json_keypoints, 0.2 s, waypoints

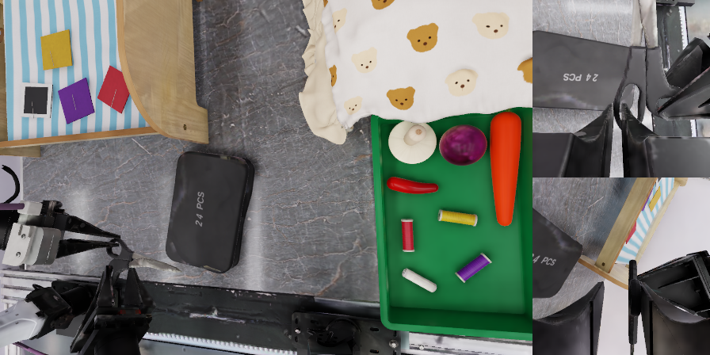R 134 35 226, 57 63 -53, 25 48 84, 36. L 197 41 235, -19 -78 -60, -97 6 23, 7. Camera 301 -349 675, -1 29 -96, 1 -96 -29
{"right": {"points": [66.2, -40.5, 288.8, 127.2, 22.0, 201.9, 141.2, 48.9, 249.3]}, "left": {"points": [219.8, 133.7, 307.3, 183.8, 41.3, 238.4, 210.1, 39.8, 232.0]}}

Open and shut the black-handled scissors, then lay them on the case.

{"right": {"points": [66.5, -38.2, 292.0, 128.4, 27.2, 207.7, 141.5, 53.0, 256.4]}, "left": {"points": [219.8, 134.9, 303.2, 187.0, 43.7, 231.7, 206.4, 42.7, 226.9]}}
